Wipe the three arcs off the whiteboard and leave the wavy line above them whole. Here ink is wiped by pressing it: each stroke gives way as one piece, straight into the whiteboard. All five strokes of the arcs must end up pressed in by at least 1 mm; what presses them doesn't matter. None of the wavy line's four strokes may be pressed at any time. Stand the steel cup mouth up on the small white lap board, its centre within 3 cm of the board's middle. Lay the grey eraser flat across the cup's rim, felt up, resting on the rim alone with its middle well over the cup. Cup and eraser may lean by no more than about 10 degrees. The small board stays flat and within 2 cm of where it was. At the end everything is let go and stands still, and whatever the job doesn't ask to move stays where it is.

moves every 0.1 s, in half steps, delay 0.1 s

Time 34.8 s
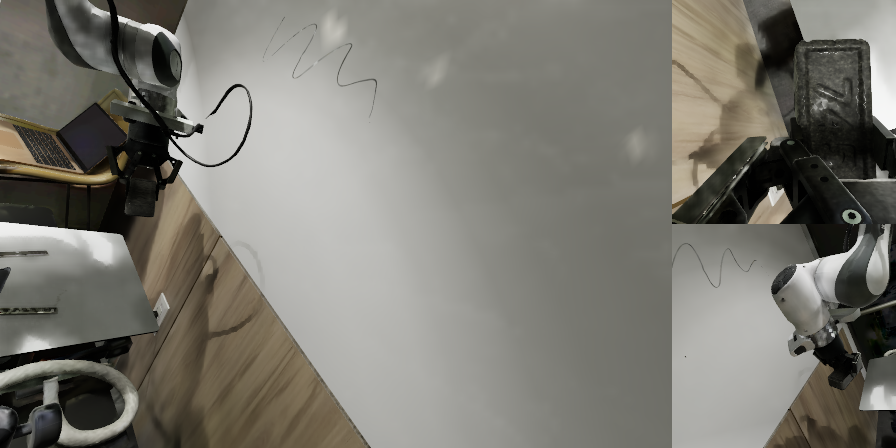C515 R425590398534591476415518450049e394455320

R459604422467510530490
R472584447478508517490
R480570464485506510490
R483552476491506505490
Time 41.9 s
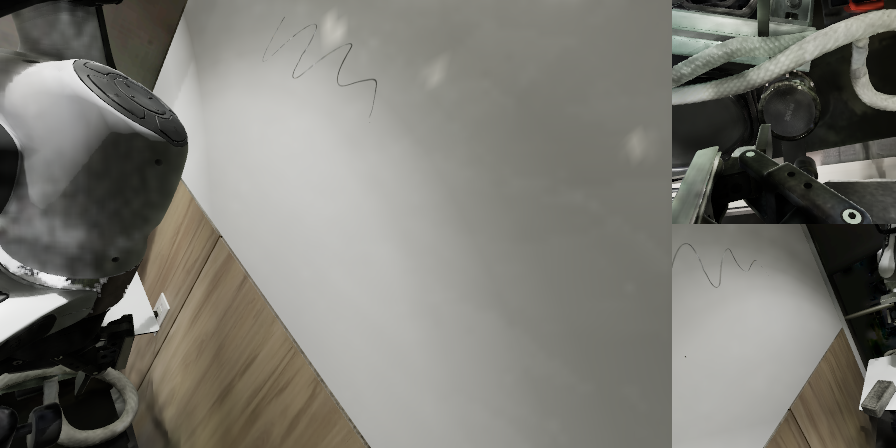C515 R464604303495600503574501567089e392451290

R467532476500472496500
R469532477500474496500
R476534481500480498500
R482534486502486498500
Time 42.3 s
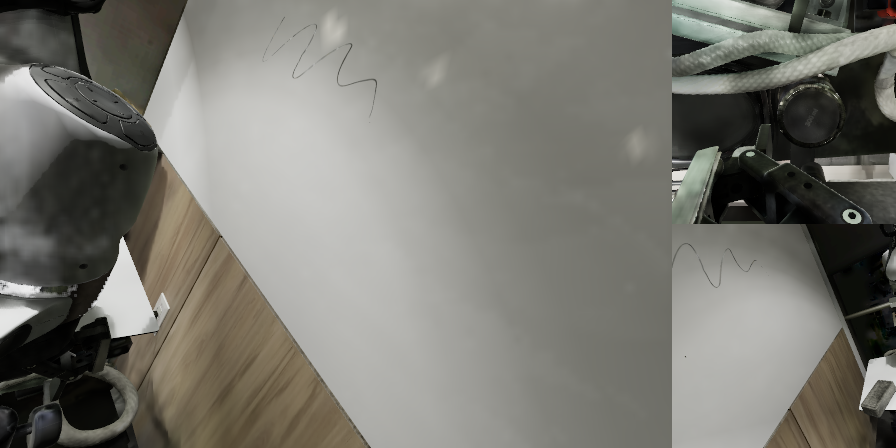C515 R461607301496600502567501575089e394451290

R487534490502490498500
R491536493502494498500
R494536497
R494536499
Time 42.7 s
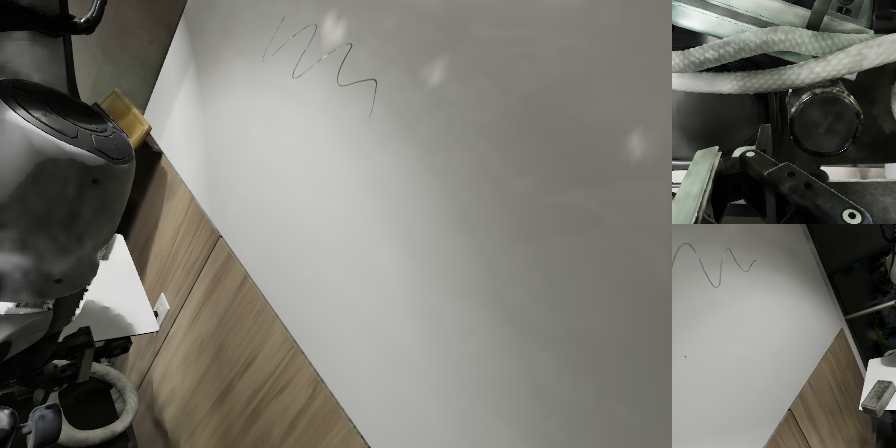C515 R460612299497600501563501578089e400451292

R494536499
R496534498
R498530496
R500526496
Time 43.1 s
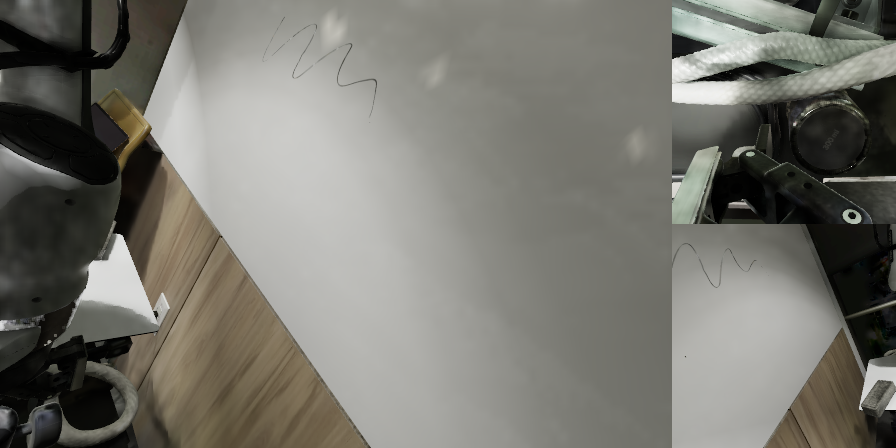C515 R459616299497600502563500578089e406453294

R503518496
R504510498
R504506500
R504502500
